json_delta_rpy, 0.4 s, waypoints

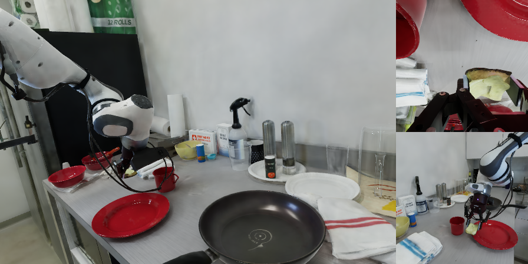R 587 207 109, 1 57 -82, -100 -3 -3, 48. Camera 206 -624 441, 66 71 -23, 70 -70 -12

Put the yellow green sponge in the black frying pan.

{"arm": {"position": {"x": 20.7, "y": -165.7, "z": 11.8}, "rotation": {"roll": -0.3, "pitch": 0.7, "yaw": -19.1}, "grip": 0.56}}
